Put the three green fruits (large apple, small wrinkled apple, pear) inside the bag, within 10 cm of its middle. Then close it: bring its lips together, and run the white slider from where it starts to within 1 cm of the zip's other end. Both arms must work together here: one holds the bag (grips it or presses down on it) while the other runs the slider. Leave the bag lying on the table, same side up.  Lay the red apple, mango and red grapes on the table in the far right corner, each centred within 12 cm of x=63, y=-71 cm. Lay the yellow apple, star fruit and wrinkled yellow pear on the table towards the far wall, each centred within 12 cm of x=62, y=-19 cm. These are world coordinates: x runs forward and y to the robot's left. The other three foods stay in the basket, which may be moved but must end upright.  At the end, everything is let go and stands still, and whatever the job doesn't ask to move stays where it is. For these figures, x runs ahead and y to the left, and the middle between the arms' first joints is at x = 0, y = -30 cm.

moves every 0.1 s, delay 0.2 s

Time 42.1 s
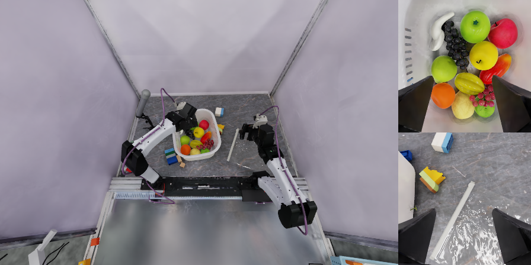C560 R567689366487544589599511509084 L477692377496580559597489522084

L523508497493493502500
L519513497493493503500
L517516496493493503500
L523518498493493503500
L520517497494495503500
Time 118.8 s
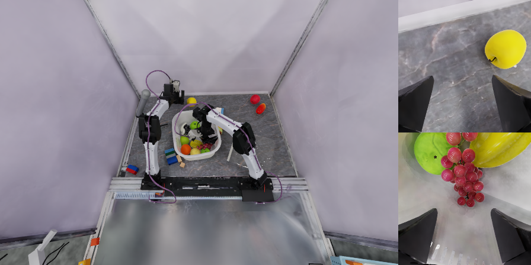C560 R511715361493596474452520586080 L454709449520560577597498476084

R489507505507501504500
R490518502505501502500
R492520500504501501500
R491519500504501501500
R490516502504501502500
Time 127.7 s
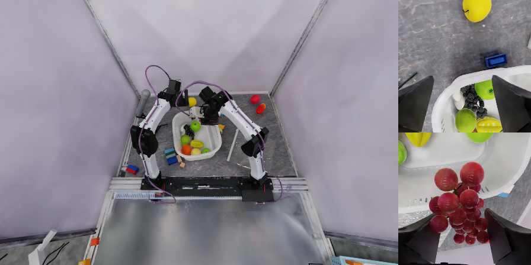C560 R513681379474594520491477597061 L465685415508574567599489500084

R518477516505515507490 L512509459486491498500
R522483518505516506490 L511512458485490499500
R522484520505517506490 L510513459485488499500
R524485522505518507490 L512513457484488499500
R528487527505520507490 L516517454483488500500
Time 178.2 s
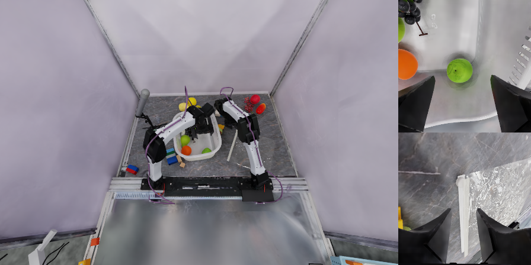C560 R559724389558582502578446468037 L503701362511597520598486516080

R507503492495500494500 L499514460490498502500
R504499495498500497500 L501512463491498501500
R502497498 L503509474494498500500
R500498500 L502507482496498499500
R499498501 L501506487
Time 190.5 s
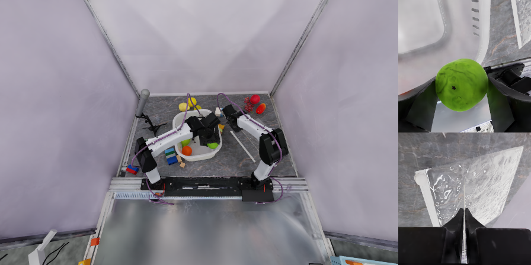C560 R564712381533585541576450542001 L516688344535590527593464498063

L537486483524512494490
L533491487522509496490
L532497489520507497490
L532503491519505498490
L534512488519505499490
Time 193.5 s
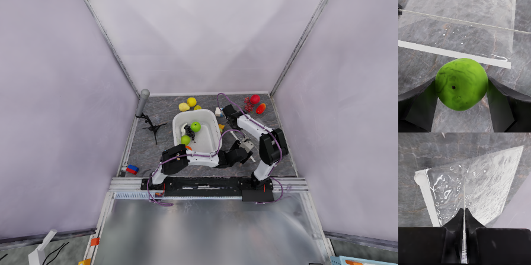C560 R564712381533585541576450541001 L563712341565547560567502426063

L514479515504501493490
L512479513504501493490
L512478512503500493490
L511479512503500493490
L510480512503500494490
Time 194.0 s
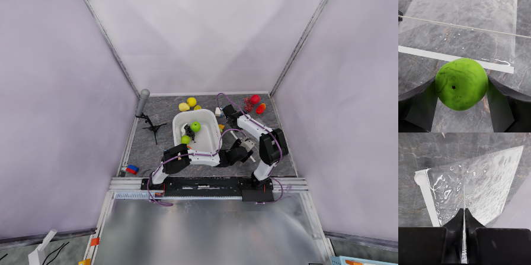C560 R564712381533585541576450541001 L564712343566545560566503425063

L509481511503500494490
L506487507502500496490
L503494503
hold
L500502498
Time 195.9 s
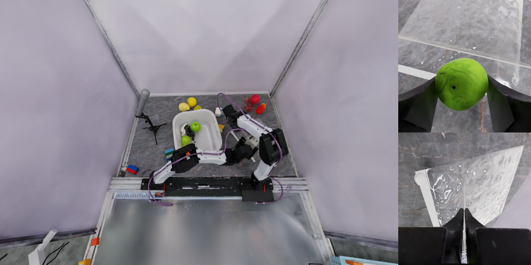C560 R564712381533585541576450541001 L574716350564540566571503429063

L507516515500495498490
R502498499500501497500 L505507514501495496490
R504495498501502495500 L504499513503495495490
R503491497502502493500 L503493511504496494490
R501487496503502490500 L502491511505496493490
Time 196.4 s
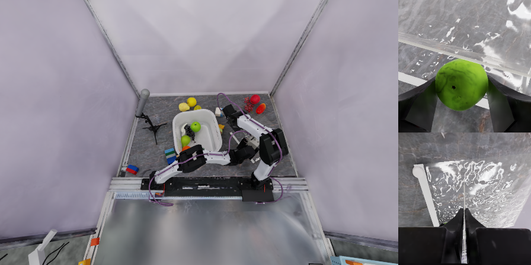C560 R565712381534584542576449541001 L578725353562541567573503432063

R498484494504501489500 L503490511506496493490
R497482492504501488500 L503492511506497494490
R498481491504502488500 L506494512507497494490
R499479491504502488500 L509494513507497493490
R499478491504502488500 L507494512508497493490
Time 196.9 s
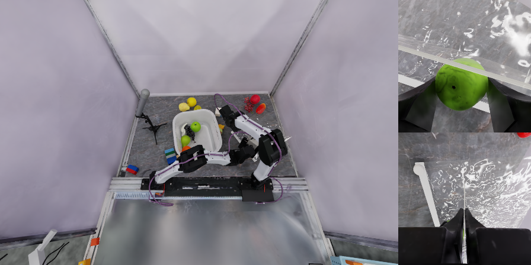C560 R564708381542578546570440538001 L581721355564533570574500433063

R498479491504502489500 L503493510508497493490
R497480492504502490500 L499492508507497494490
R498481492504503491500 L496492506506498495490
R499487493502503493500 L495497504505498497490
R500490493502503494500 L493503503504498498490
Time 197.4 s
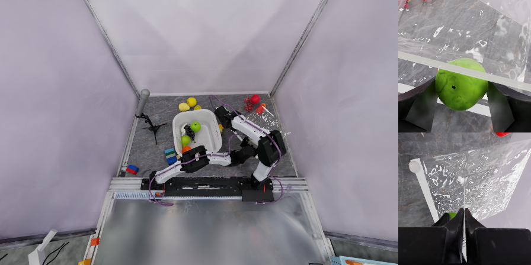C560 R562700380550570552562430535001 L584718357565521573575499433063

R500493494501502495500 L492506502503498499490
R499494494501502495500 L491508501503498500490
R499496495500502496500 L491510501
R498495495500502496500 L489510499502498502490
R497495496500501496500 L488510498501499503490
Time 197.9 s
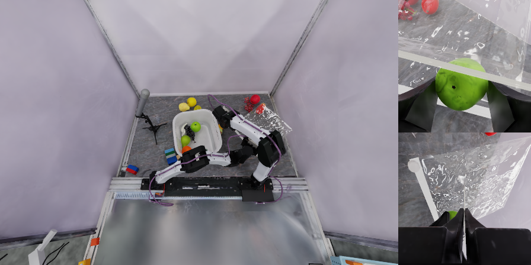C560 R561695380553565554559426532001 L585714358566513574575497434063

R496496496500501496500 L487510497501499503490
R498498496499500495500 L488508497500499503490
R501499497499501495500 L490505498
R503501497498501494500 L491502499
R503501497498501494500 L492501499
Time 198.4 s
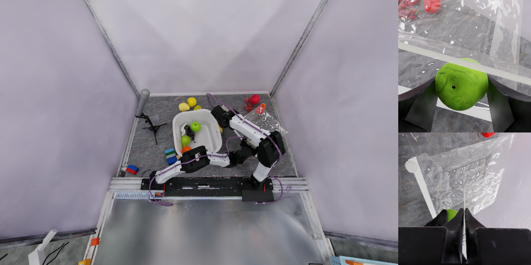C560 R559693380552565555560426529001 L583716358566512574575498434063

R503501497498500494500 L492501499
R503501497498500494500 L492501498
R504501498497500494500 L492500499
R505501498497500494500 L494497500
R506499498498500494500 L497493501
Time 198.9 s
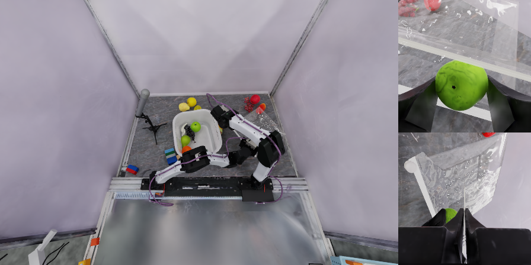C560 R559693379553564555561426529001 L582718358566513574575499434063

R507498498498500495500 L498492501
R505498498499500496500 L499496501
R503499499
L499503501
L499504500
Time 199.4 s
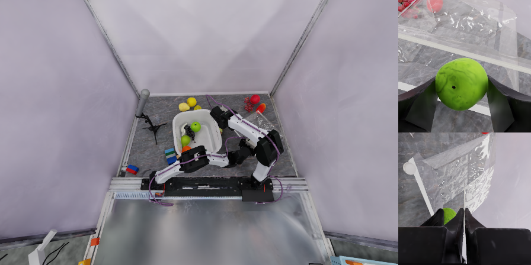C560 R560693379556563554557424529001 L581715358565513575576498434063

L499504500
L499504500
L499504500
L499504500
L499503500
L500503500
L500503500
L500503500
L500503500
L500503500
L500503500
L500503500
L500502500
L500502500500500501516
L500502500500500501516
L500502500500500501515
R498502500 L502498500
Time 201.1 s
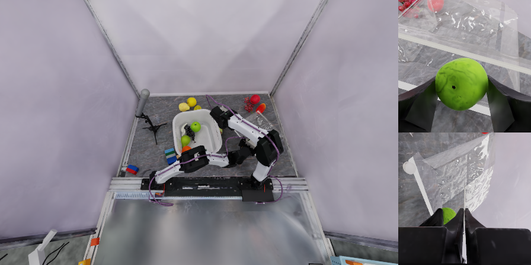C560 R560693379556562554556423530001 L581716358565514575576500435070

R499502500 L502498500
R498502500 L502498500
R499502500 L502498500
R499502500 L502498500
R499502500 L502498500
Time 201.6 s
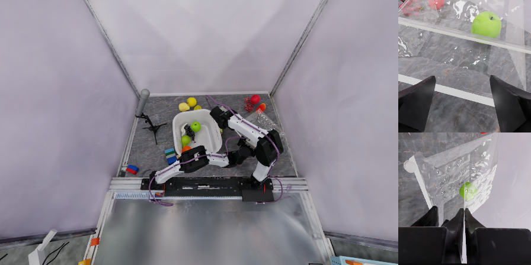C560 R560693379557562554555422531001 L581717358564515575576501435078

R498502500 L494485495
R498502500 L486472491499500499500
R499502500 L474467485497500501500
R499501500 L466462480496500502500
R499502500 L466460477495500500500
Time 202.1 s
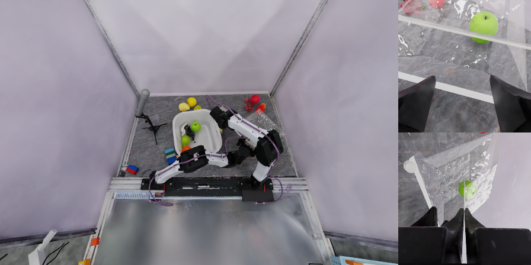C560 R560693379557562554555422530001 L578716357564516575576502435078

R498502500 L475466478496501498500
R498502500 L479474480496501498500
R498502500 L481484482496501500500
R498502500 L481489484496501501500
R498502500 L484486485497501500500
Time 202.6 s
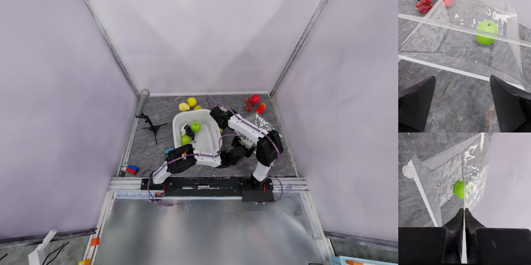C560 R560693379557562554555422530001 L567706352563522575576503435078

R499502500 L487482486497501498500
R499502499 L489482488498500497500
R499501499 L491484489498500496500
R499502499 L491486490498500497500
L492487490498501497500
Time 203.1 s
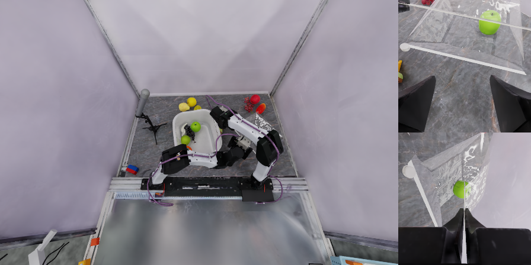C560 R560693379557562554555422530001 L561704349562527574576504435078

L492486490498501497500
L494486491499501496500
L497487491499501496500
L499489492499501496500
L500490493499501496500
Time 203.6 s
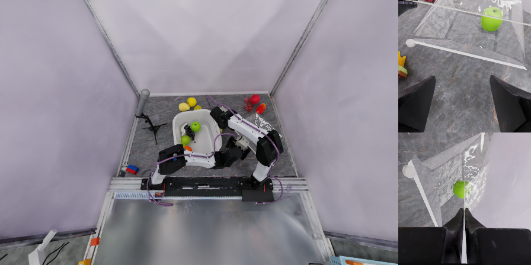C560 R560693379557562554555422530001 L558703348561529574576504435078

L500489494499500496500
L500488494500500495500
L500489495500500496500
L500491496500500496500
L501494499500500497500
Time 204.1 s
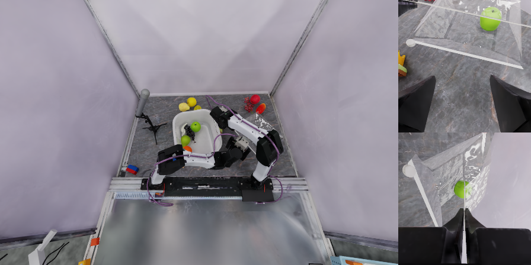C560 R560693379557562554556423531001 L558702346561529573576503435078

L501498501
hold
hold
hold
hold
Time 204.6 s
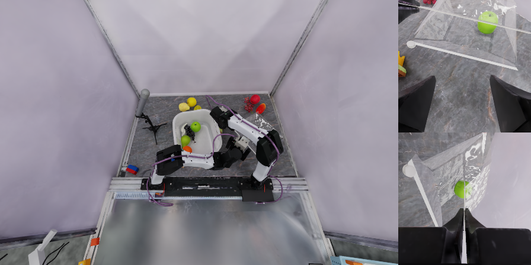C560 R560693379557562554556423531001 L558700345562527573576501435078

L500502501
L500502501
L500502501
L500502501
L500502501
L500502501
L500502501
L500502501
L500502500
L500502500
L500502500
hold
L493498488
L485493475501500500500
L481490469
L479468458502501495500
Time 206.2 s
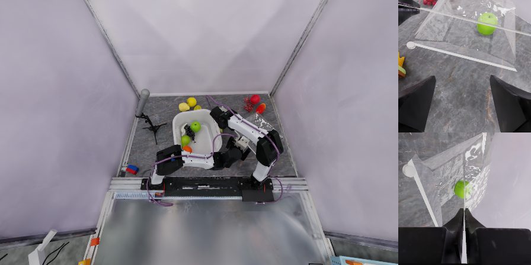C560 R560693379557562554556423531001 L558700345562527573576501435078

L481448455502500491500
L478436457503499489500
L478431458503498489500
L467439475501497491500
L456448491499496494500
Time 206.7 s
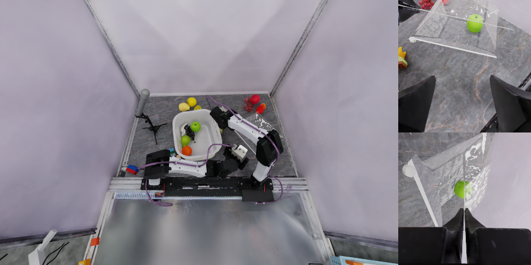C560 R560693379557562554556423531001 L552687328566521572574498432078

L453470513497495498506
L454490526496496501506
L459508534495496503505
L472519527496498506500
L477523522495500506500
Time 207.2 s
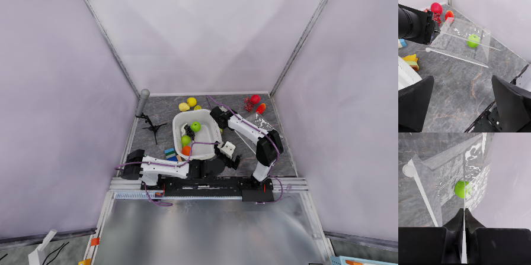C560 R560693379557562554556423531001 L538667327566514574575489435083

L478522519494502504500
L472524524493501504500
L476517522494500502500
L478516520493501502500
L480520518492502502500
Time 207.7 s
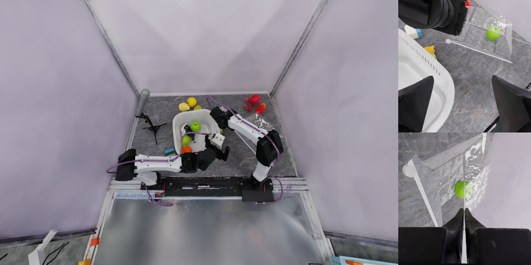C560 R560693379557562554556423531001 L526675339561521576579491439083

L474527524491501503500
L479523518492501503500
L480522517491501503500
L482521517490502502500
L477526523488501503500
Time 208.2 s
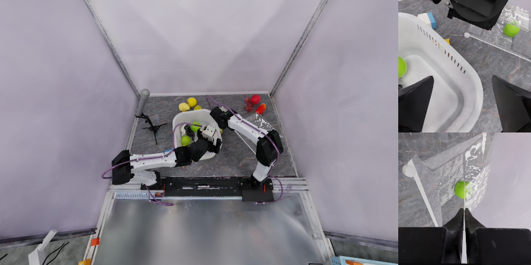C560 R560693379557562554556423531001 L517681349558528577581488443083

L479523519490500503500
L482523517489501502500
L483523517488502502500
L480526524486501502500
L482524521487500502500
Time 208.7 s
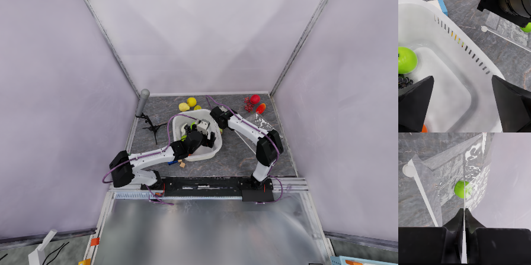C560 R560693379557562554556423531001 L509687359555537575583485447083

L485526519486501502500
L487525519485501502500
L483523526484500502500
L486514523487499501500
L487512521488500503500
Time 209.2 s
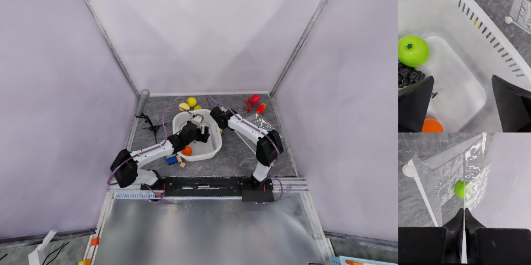C560 R560693379557562554556423531001 L499696369550550571586481453083

L485513519488501506500
L482515522487501508500
L479517520489502515500
L481517512490504521500
L488513504493508525500
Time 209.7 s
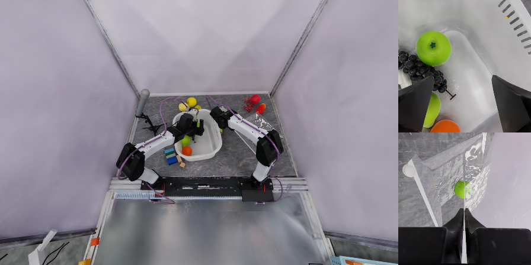C560 R560693379557562554556423531001 L491702380542563566590480462083

L488510501496508528500
L488511500498509530500
L488513501499510531500
L492515504499509526500
L492517507499506520500
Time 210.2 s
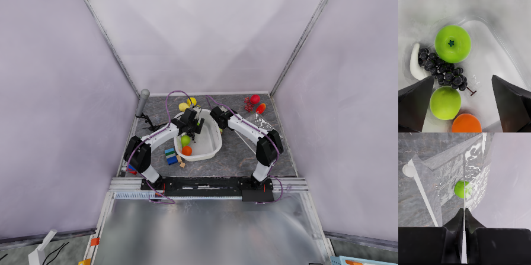C560 R560693379557562554556423531001 L487706383527576560591502458083

L494515508499504514500
L497511508500504510500
L500506509500503507500
L501504509501503506500
L502504510501503505500
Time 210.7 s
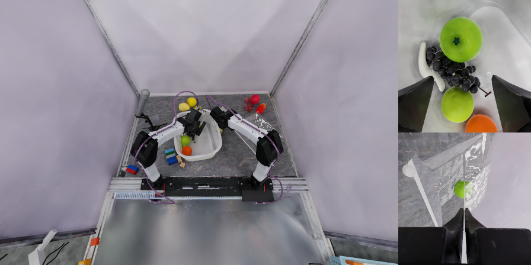C560 R560693379557562554556423531001 L485713384515581557586518452083

L501505509501503505500
L502504509501502504500
L503501509501502503500
L503498509502501502500
L503496508
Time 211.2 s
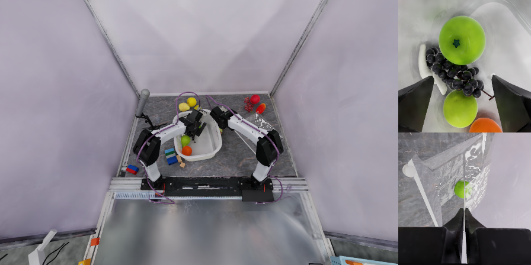C560 R560693379557562554556423531001 L484716385512582556584522450083

L503496507
L503497506
L503497506
L503498505
L502499503
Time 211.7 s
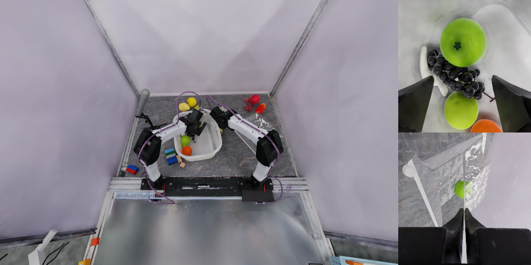C560 R560693379557562554556423531001 L484715387511582556584523450083

hold
hold
hold
hold
L502499503500506499500
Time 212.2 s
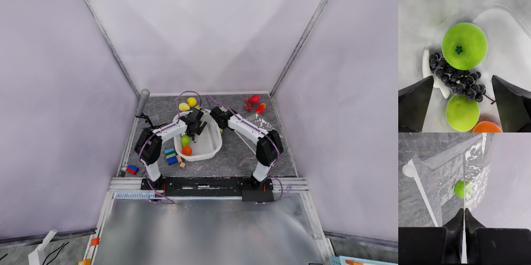C560 R560693379557562554556423531001 L485715388511581557583524450083

L502498506501512498500
L503502507500517500500
L504506505500520502500
L500507503499515502500
L499508501499510501500
L501518505498505500500
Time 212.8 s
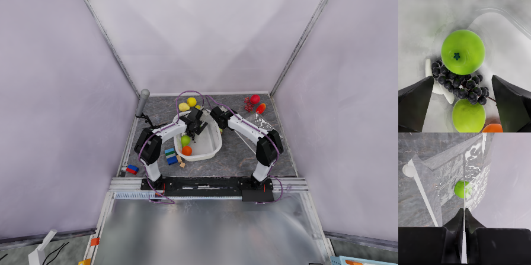C560 R560693379557562554556423531001 L487714390518580557575527439083

L502526509498503499500
L501527509497501499500
L501526510
L501518510
L502514510
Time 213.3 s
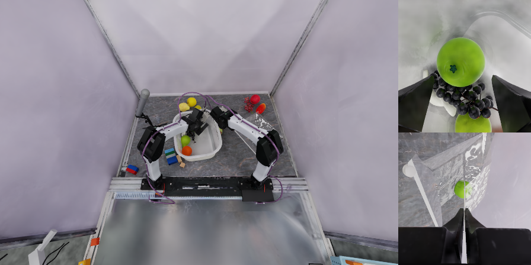C560 R560693379557562554556423531001 L488720392519581555570528434083

L502511510
L503509509500501497500
L503507509500501497500
L503506508500501497500
L502506507499500497500
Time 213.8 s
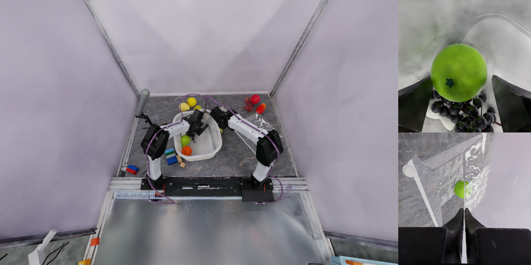C560 R560693379557562554556423531001 L488726395518582555570528434083

L501506507499500497500
L501506507499500497500
L500504506499500497500
L500502504
L500500503
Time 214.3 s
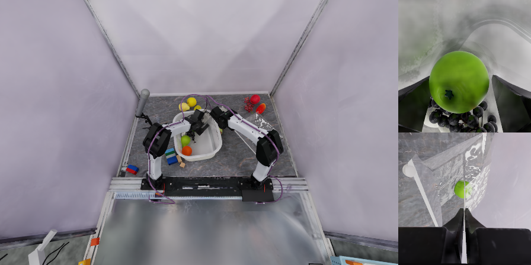C560 R560693379557562554556423531001 L489728396519582555570528434083

L500500503
L500500503
L500500503
L499500502
hold
hold
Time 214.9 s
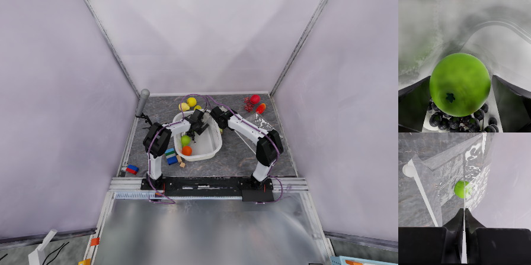C560 R560693379557562554556423531001 L489728397520582554570527434083

hold
hold
hold
hold
L500500499500500500460
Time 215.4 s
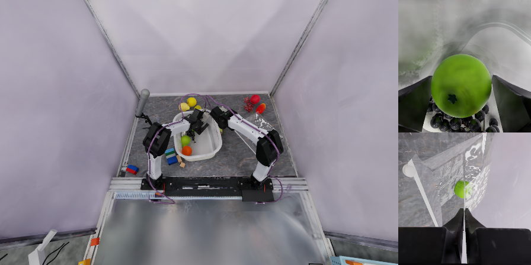C560 R560693379557562554556423531001 L489728397521581554570526434083

L500500499500500500460
L500500499500500500460
L500501499500500500460
L500501499500500500460
L500501499500500500460
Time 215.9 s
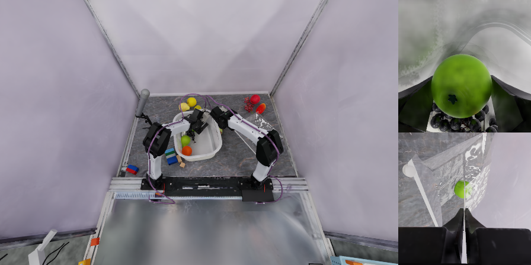C560 R560693379557562554556423531001 L489728397521581554570526434074

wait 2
L499483498
L499466498
L499449497
L500432499502499498490
L499427494505497491490
L497432487507495486490
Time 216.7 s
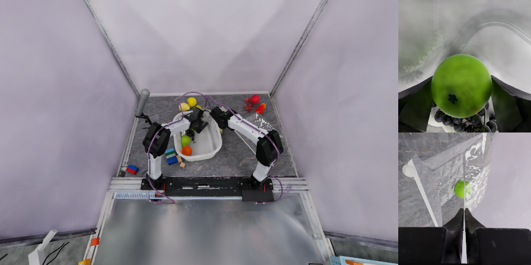C560 R560693379557562554556423531001 L489724398520582553570525433074

L495448481508493480490
L493464477507491477490
L495477477508491475490
L499478481510491472490
L504471483514493471490
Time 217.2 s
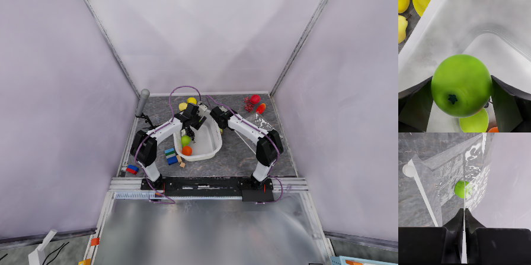C560 R560693379557562554556423531001 L488705392531573561577519439074

L508463483518495470490
L510463492515497477490
L511469499512498483490
L511478505507499489490
L508490502503499493490
